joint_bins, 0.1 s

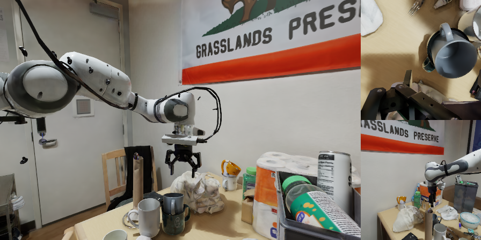R joints 16 44 -13 -68 5 104 -29, 715 82 226, -11 -8 -99, -53 85 -1, 88. Camera 267 -459 545, 62 77 -12, 78 -63 0

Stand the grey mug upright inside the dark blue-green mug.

128 128 128 128 128 128 128 255
